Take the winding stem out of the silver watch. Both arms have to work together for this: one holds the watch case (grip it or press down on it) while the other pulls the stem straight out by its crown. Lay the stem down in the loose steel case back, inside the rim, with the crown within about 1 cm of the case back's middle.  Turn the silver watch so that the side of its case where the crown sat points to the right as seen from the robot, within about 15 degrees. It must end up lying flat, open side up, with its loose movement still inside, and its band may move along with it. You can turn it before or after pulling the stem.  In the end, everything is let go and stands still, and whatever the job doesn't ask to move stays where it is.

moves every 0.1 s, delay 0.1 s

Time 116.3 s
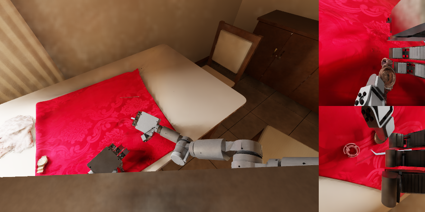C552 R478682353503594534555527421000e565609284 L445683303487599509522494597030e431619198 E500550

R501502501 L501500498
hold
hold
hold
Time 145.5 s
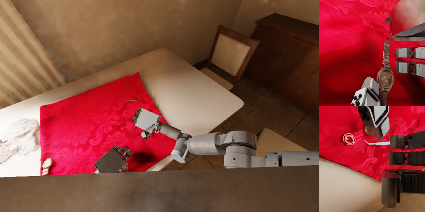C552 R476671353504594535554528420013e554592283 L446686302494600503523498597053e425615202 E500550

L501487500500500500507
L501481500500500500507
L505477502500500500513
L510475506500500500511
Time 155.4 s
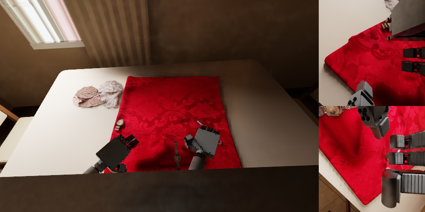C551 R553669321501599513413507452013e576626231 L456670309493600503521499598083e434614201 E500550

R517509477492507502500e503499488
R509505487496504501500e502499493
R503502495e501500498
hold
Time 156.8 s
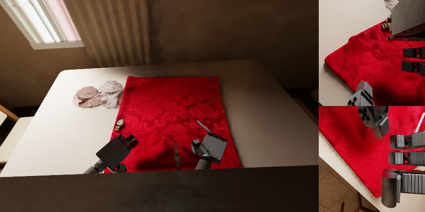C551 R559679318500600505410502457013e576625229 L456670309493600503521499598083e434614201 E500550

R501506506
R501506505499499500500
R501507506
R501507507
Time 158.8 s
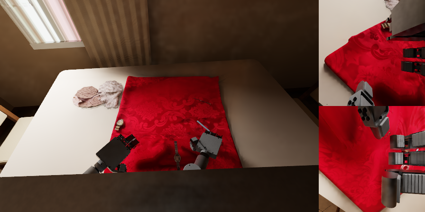C551 R560688326500600505411502454013e577626239 L456670309493600503521499598083e434614201 E500550

R501502502
R500501502
R500501501
R500502501
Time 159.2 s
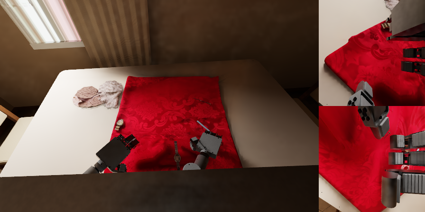C551 R560689327500600505411502454013e577626240 L456670309493600503521499598083e434614201 E500550

R500502502
R500501502500499500500
hold
hold
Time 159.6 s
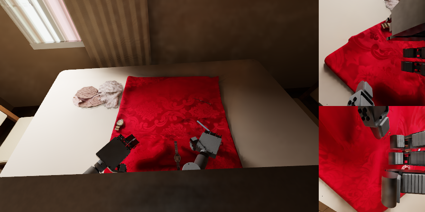C551 R560689327500600505411502454013e577626241 L456670309493600503521499598083e434614201 E500550

Re503501504
Re503501504
hold
hold
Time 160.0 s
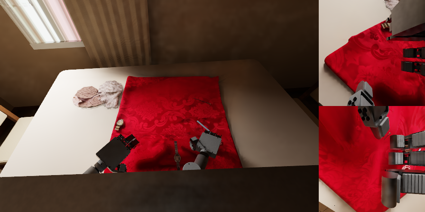C551 R560689327500600505412502453013e577626241 L456670309493600503521499598083e434614201 E500550

hold
R500501501
R500501502
R501501502
R501501502
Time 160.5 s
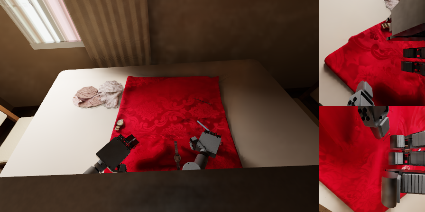C551 R560690328500600505412502453013e577626242 L456670309493600503521499598083e434614201 E500550

R500501502
R500500503501500499500
R500500502
R500501501
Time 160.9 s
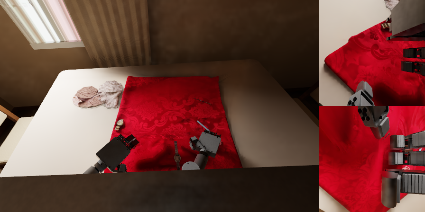C551 R560690329501600505412503453013e577626243 L456670309493600503521499598083e434614201 E500550

R500501502
R500501501
R500501501
R501501501
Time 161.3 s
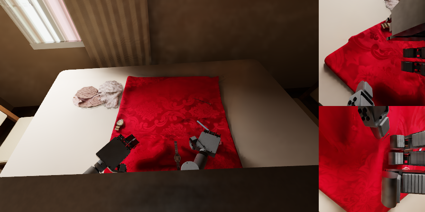C551 R560691329501600505412503453013e577626244 L456670309493600503521499598083e434614201 E500550

R501501502
R500501501
hold
hold
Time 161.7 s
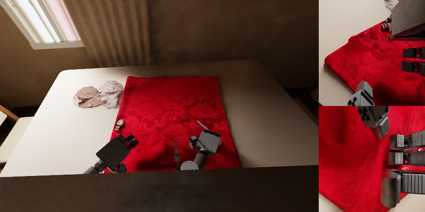C551 R561691330501600506412504453013e577626244 L456670309493600503521499598083e434614201 E500550

hold
hold
R500500500500500500492
R500500500500500500492
R500500500500500500505
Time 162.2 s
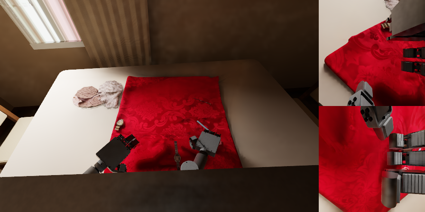C551 R561691330501600506412503453001e576626245 L456670309493600503521499598083e434614201 E500550

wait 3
R499499501
R499500501
R500501501
hold
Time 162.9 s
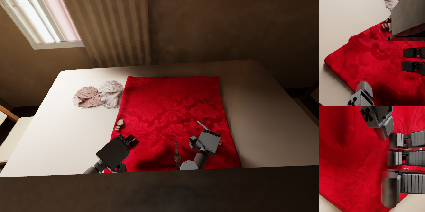C551 R561691330501600506412504453001e576626245 L456670309493600503521499598083e434614201 E500550

R500501501
hold
hold
R500501500
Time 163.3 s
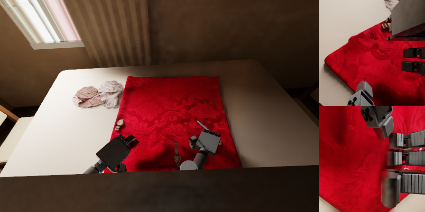C551 R561692330501600506412504453001e576626245 L456670309493600503521499598083e434614201 E500550

hold
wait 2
R500499500
R500498499
hold
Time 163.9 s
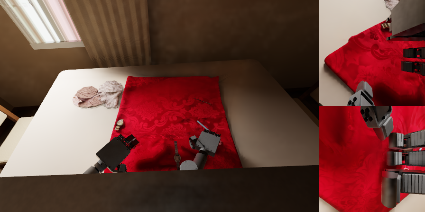C551 R561691331501600506411504454001e576626246 L456670309493600503521499598083e434614201 E500550

hold
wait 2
R499500501
hold
R500500500
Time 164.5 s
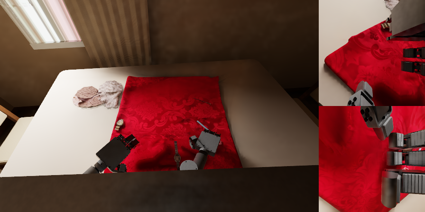C551 R561692330501600506412504453001e576626245 L456670309493600503521499598083e434614201 E500550

R500501500
hold
hold
R500501500
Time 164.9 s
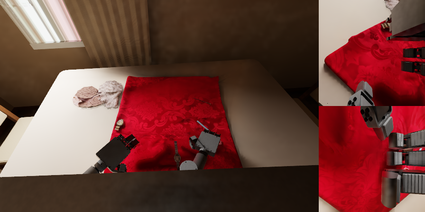C551 R561692330501600506412504453001e576626246 L456670309493600503521499598083e434614201 E500550

R500502500
R500500500
hold
hold
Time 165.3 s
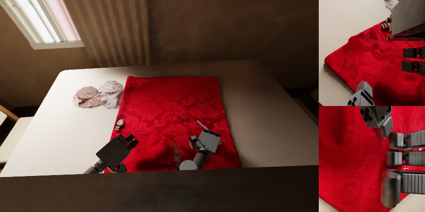C551 R561692331501600506412504453002e576625246 L456670309493600503521499598083e434614201 E500550

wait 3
R500501500
R500503500
hold
R500500500
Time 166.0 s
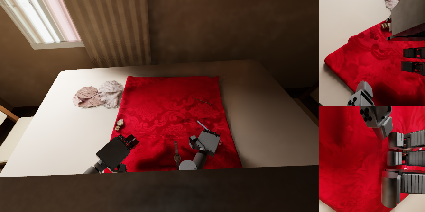C551 R561692331501600507412504454002e576625246 L456670309493600503521499598083e434614201 E500550

hold
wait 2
R499501500500500500496
hold
hold
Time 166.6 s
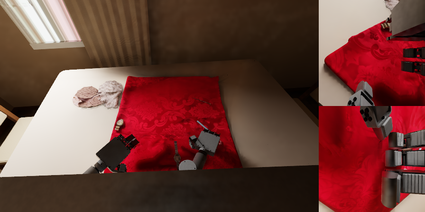C551 R561692331501600507412504454000e575625247 L456670309493600503521499598083e434614201 E500550

hold
hold
R500499500
hold
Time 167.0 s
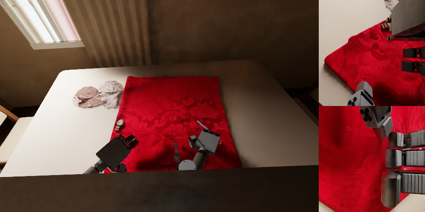C551 R560692331501600507412504454000e575625247 L456670309493600503521499598083e434614201 E500550

hold
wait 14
R500499500
R500497500
R500497500
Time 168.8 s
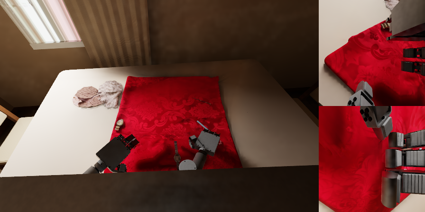C551 R561692331501600506411504454000e575625246 L456670309493600503521499598083e434614201 E500550

R500496500
R500495500
R500494500
R500494500
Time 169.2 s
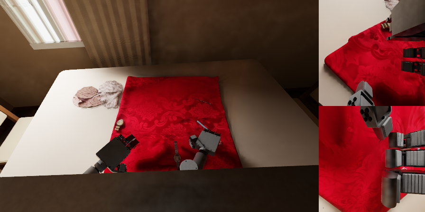C551 R561690331501600506411504454000e576626245 L456670309493600503521499598083e434614201 E500550

R500496501
R500497501
R500498500
hold
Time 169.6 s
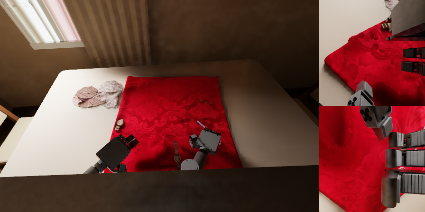C551 R561689331501600506411504454000e576626245 L456670309493600503521499598083e434614201 E500550

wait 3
R500499499
R500499498
R500500498
R500500498
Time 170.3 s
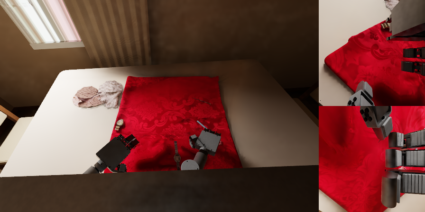C551 R560689330501600506411503454000e577626244 L456670309493600503521499598083e434614201 E500550

R500499497
R500499497
R500500498
R500500498
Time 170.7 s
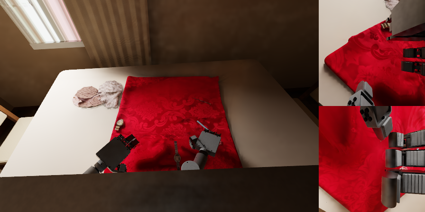C551 R560689329501600506412503453000e577626243 L456670309493600503521499598083e434614201 E500550

R500500497
R500500497
hold
hold
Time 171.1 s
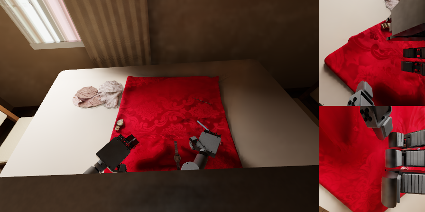C551 R560689328501600506412503453000e577626243 L456670309493600503521499598083e434614201 E500550

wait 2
R500499500500500500514
R500499500500500500511
R500500500500500500506
hold
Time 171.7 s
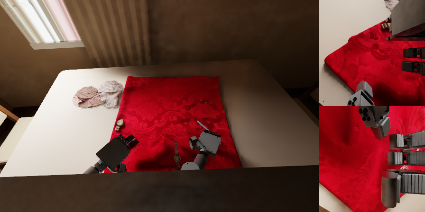C551 R560689328501600506412503453009e577626242 L456670309493600503521499598083e434614201 E500550

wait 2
R500500501
R501501501
R501501501
R500501502
R500501502
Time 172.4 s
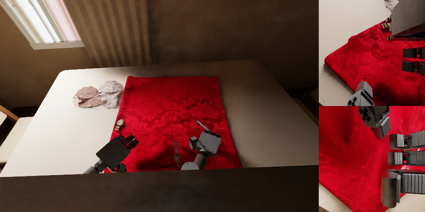C551 R560690328501600506412503453009e577626243 L456670309493600503521499598083e434614201 E500550

R500501502
hold
R501501501
hold
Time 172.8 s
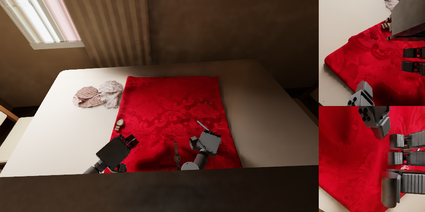C551 R561690329501600506412504453009e577626243 L456670309493600503521499598083e434614201 E500550

hold
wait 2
R499500502
R499500503
R500500502
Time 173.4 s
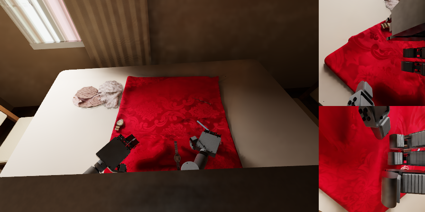C551 R561690330501600506412504453009e577626244 L456670309493600503521499598083e434614201 E500550

R500500502
R499500502
R499500502
R500501502
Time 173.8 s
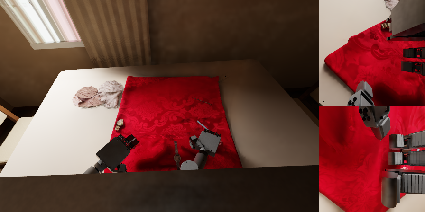C551 R561690330501600506412504453009e576626245 L456670309493600503521499598084e434614201 E500550

hold
R500501500
hold
R500501500
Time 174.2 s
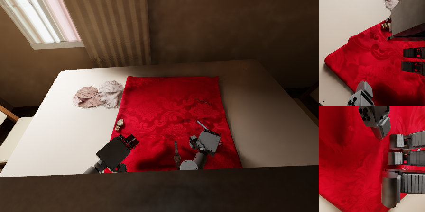C551 R561691330501600506412504453009e576626245 L456670309493600503521499598084e434614201 E500550

hold
R500501501
R500500500
R500500500
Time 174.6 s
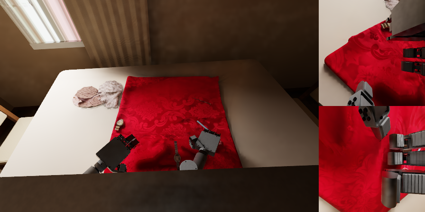C551 R561691331501600506412504453009e576626246 L456670309493600503521499598084e434614201 E500550

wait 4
R500501500
hold
hold
hold
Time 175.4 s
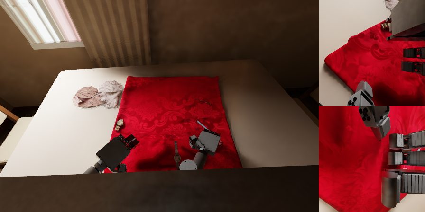C551 R561691331501600506412504453009e576625246 L456670309493600503521499598084e434614201 E500550

hold
R500501500
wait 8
R500499499
R499497498
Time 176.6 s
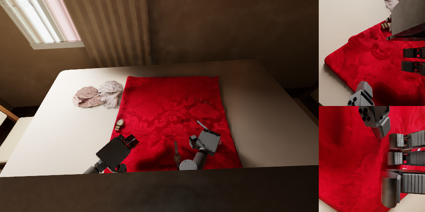C551 R561691331501600506412504454009e576625246 L456670309493600503521499598084e434614201 E500550

R499496496504500500500
R499495494508501501500
R500497495507501500500
R500499497505501500500
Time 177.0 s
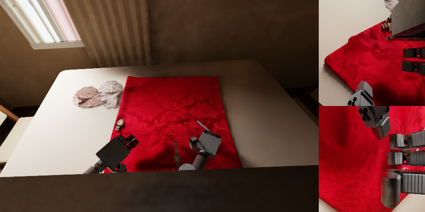C551 R560691329500599514411506455009e575625245 L456670309493600503521499598084e434614201 E500550

R500499497505501500500
R500499497505500500500
R500499498504500500500
R500501499506501500500
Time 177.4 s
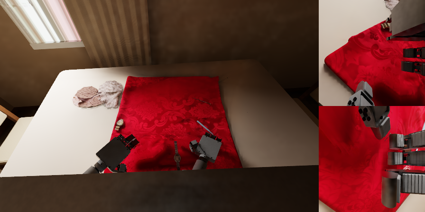C551 R560691327499598520411508455009e573625246 L456670309493600503521499598084e434614201 E500550

R499501499509501501500
R500500500505501500500
R501500502
R500500503
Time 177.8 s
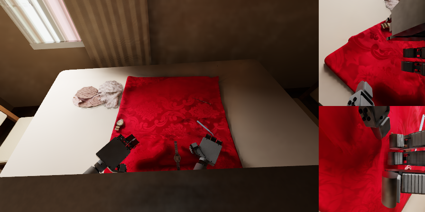C551 R560692328498596528410511457009e570623250 L456670309493600503521499598084e434614201 E500550

hold
hold
Re503501504
Re503501504
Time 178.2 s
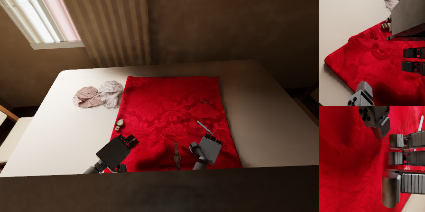C551 R559692328498596528410510457009e570622252 L456670309493600503521499598084e434614201 E500550

hold
hold
hold
hold
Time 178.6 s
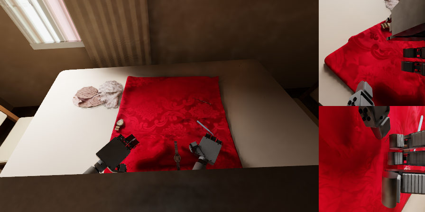C551 R559691328498596528410510457009e570622252 L456670309493600503521499598084e434614201 E500550

hold
hold
hold
R501500501
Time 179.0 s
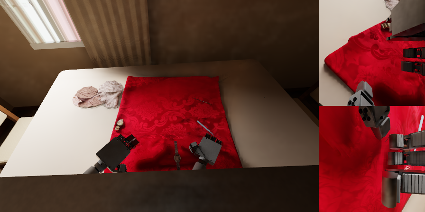C551 R560692328498596528410511457009e570622253 L456670309493600503521499598084e434614201 E500550

R502500502
R502500502
R502500502
R501500502
R501500502
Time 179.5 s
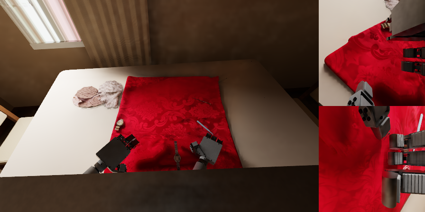C551 R560691329498596528410511458009e570622253 L456670309493600503521499598084e434614201 E500550

R501500502
R500499503
R500499503
R500500503
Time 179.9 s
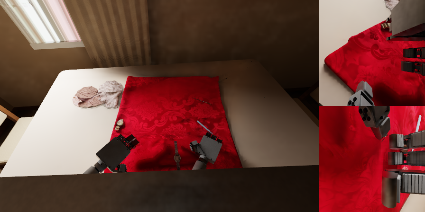C551 R560691330498596529410511458009e570622254 L456670309493600503521499598084e434614201 E500550

R500500502
R501500501
R501501502
R500501502e500498509
